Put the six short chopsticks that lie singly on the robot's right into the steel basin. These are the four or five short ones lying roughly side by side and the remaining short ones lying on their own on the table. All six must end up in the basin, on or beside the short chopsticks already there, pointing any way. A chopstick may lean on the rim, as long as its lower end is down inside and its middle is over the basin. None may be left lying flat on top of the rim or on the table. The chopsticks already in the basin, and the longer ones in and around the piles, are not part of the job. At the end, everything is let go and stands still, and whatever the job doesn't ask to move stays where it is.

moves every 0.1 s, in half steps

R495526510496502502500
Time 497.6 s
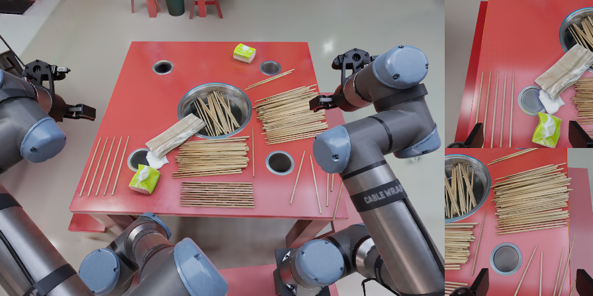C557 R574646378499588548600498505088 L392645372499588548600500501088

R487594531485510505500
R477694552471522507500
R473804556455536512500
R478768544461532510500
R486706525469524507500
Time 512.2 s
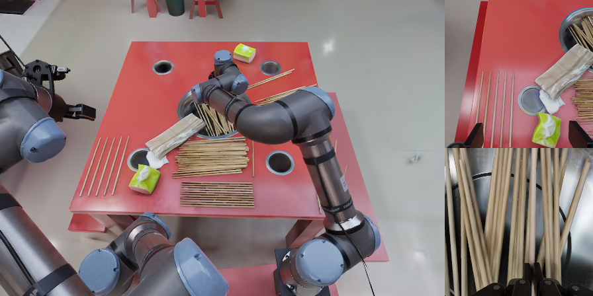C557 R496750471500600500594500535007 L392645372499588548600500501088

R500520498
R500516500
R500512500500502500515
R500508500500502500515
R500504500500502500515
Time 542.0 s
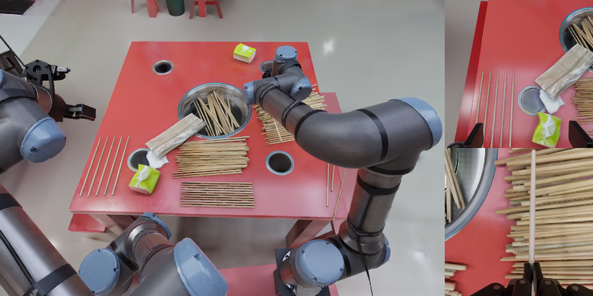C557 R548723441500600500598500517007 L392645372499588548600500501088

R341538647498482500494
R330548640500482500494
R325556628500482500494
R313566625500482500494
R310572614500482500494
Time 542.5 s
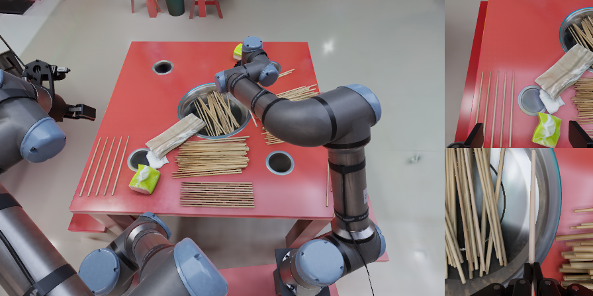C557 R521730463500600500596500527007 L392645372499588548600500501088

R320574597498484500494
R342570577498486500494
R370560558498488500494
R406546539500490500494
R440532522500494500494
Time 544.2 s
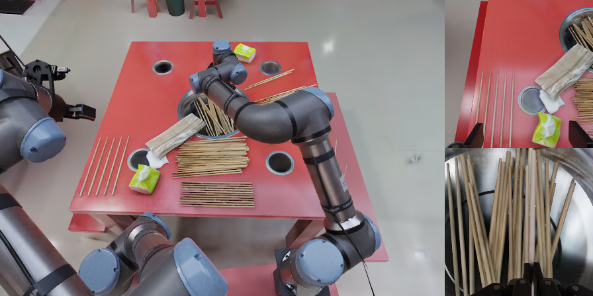C557 R495742475500600500594500535007 L392645372499588548600500501088

R500544500
R500548500
R500540500
R500536500
R500532500
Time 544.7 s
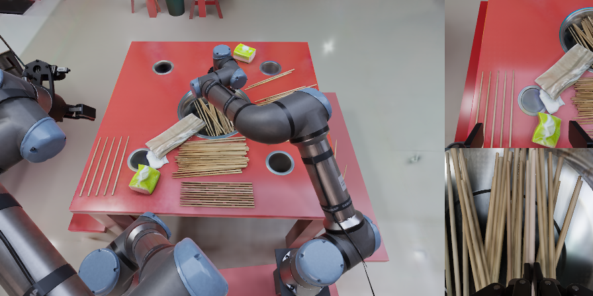C557 R495748476500600500594500535007 L392645372499588548600500501088

R500528500
R500524500
R500520498
R502516498
R500510498500500500516
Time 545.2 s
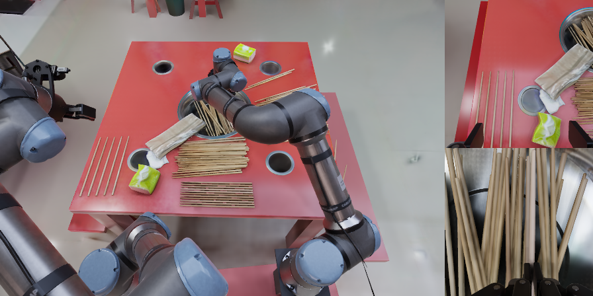C557 R495751476500600500594500535007 L392645372499588548600500501088

R500506500500500500516
R500504500500500500516
R500502500500500500516
R500500500500500500513
hold
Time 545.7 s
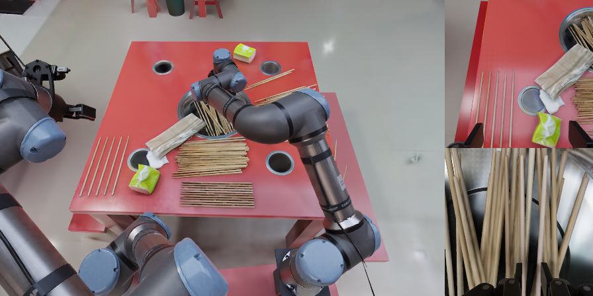C557 R495752475500600500594500535022 L392645372499588548600500501088

hold
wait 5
R500484500
R500468500
R502438498
R506410499
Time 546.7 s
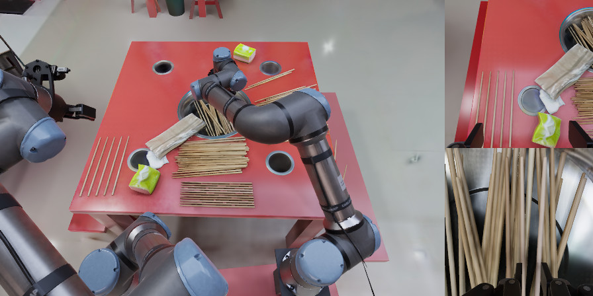C557 R495749475500600500594500535022 L392645372499588548600500501088

R515394491
R525388486
R525412488
R521438492
R515464493
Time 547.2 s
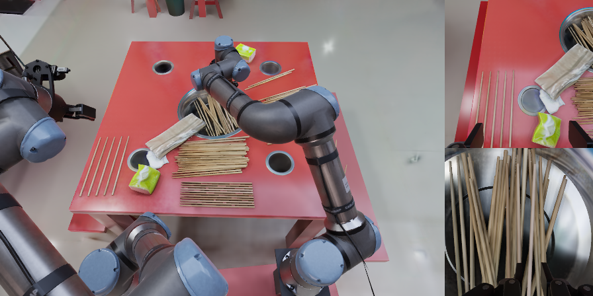C557 R498736474500600500594500535022 L392645372499588548600500501088

R508480497
R506490499
R504494498
R504496498
hold
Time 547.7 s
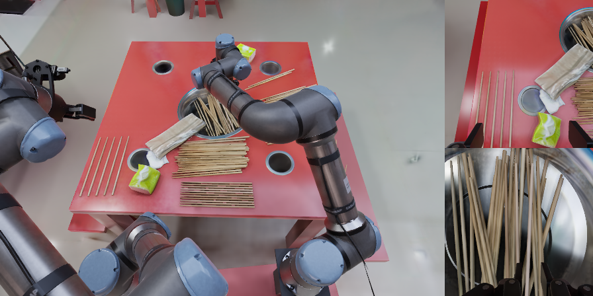C557 R498734474500600500594500535022 L392645372499588548600500501088

hold
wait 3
R514500501
R558498500500508500500
R625494494500516500500
R703490481500526500500
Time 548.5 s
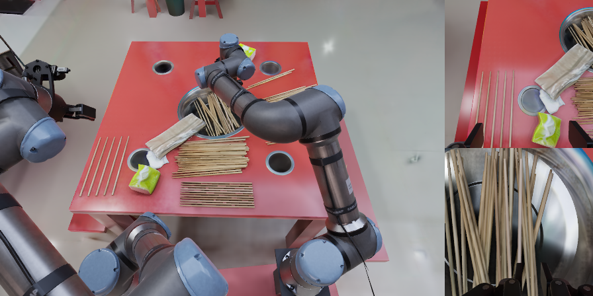C557 R505733473500600500595500532022 L392645372499588548600500501088

R779490457500536500500
R737492459500530500500
R780492431500536500500
R707494442500526500500
R754496406500534500500
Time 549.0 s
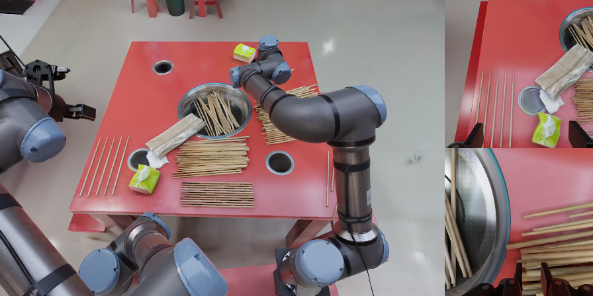C557 R543732466500600499599500516022 L392645372499588548600500501088

R694498422502526500500
R745500381502536500500
R686500403502528500500
R729504357500536500500
R672504386500528500500
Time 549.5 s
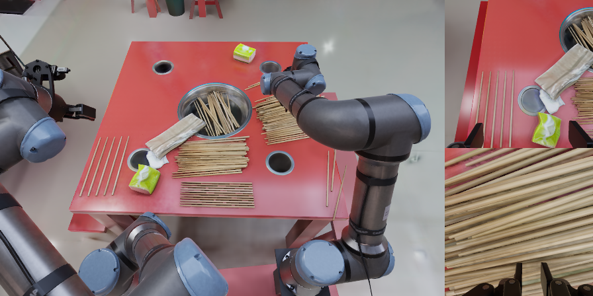C557 R576732451500600500600500500022 L392645372499588548600500501088

R704508341500534500500
R718512304500538500500
R675512334500532500500
R673514312500534500500
R653516312500532500500
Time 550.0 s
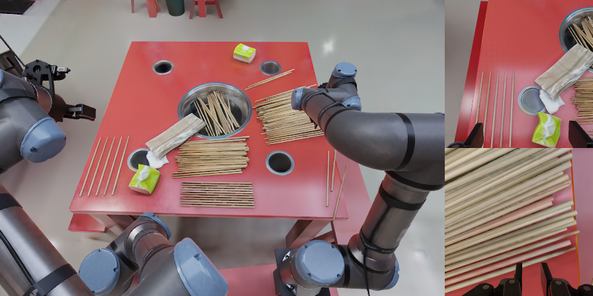C557 R605734425500600500598500482022 L392645372499588548600500501088

R634516318500530500500
R605514349500524500500
R568510396500518500500
R538508437500510500500
R519504468
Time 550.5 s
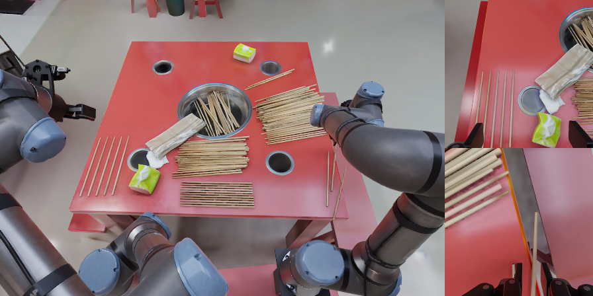C557 R619735405500600499596500471022 L392645372499588548600500501088

R509502485
R505500494
hold
hold
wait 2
R501512506500500500506
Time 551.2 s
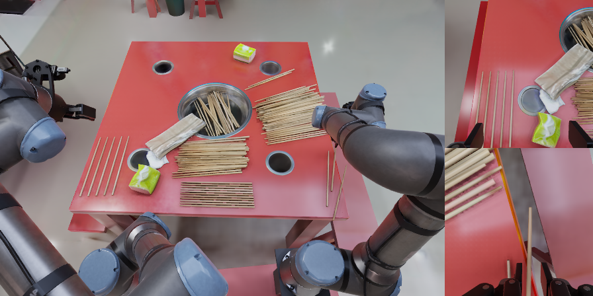C557 R620736404500600500595500470022 L392645372499588548600500501088

R503522510500500500506
R505532515500500500506
R504542517500500500506
R504544517
R505540515
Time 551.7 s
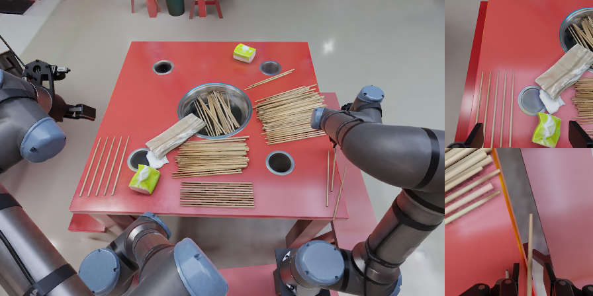C557 R621740406500600500595500470028 L392645372499588548600500501088

R503534510
R501528506
R502522504
R500518502
R500516500
